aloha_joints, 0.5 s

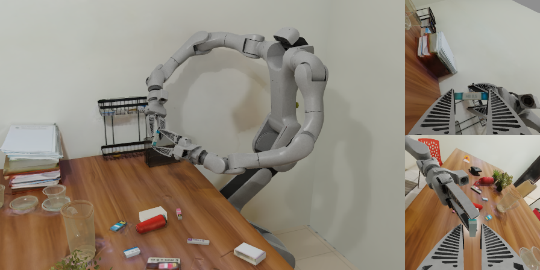R joints 18 -58 -134 -84 50 27 37, 577 -94 266, 21 77 -60, 92 5 38, 38. L joints 81 21 22 -86 -83 25 -29, 577 -68 260, 60 -79 15, -37 -10 92, 70. Camera 1005 1686 932, -32 -88 -34, -94 34 0
[1.409, 0.364, 0.377, -1.499, -1.455, 0.442, -0.513, 0.59, 0.314, -1.007, -2.336, -1.465, 0.869, 0.463, 0.654, 0.31]

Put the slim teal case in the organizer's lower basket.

[1.409, 0.364, 0.377, -1.499, -1.455, 0.442, -0.513, 0.55, 0.301, -0.998, -2.330, -1.456, 0.878, 0.463, 0.648, 0.20]
